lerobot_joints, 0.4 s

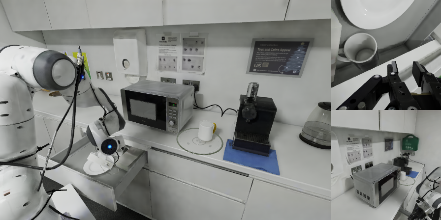R joints -8 12 32 -150 123 140 -122, 405 296 -44, 31 78 -55, -56 61 55, 29. Camera 38 -539 580, 67 61 -42, 67 -74 -1
{"j1.pos": -8.0, "j2.pos": 11.8, "j3.pos": 32.0, "j4.pos": -149.6, "j5.pos": 122.5, "j6.pos": 140.0, "j7.pos": -122.0, "grip.pos": 33}

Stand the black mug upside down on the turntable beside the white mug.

{"j1.pos": -6.5, "j2.pos": 23.2, "j3.pos": 30.2, "j4.pos": -142.2, "j5.pos": 124.9, "j6.pos": 142.4, "j7.pos": -128.6, "grip.pos": 34}
